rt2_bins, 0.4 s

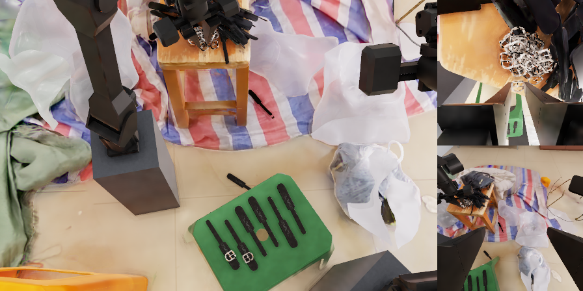R 277 -91 282, 59 48 -65, 63 -78 0, 86. L 293 292 30, -5 -16 -99, 87 -50 4, 16. Camera -145 -42 742, 31 21 -93, 53 -85 -2

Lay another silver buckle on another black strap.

0 128 128 128 128 128 128 0 129 131 147 128 128 128 216
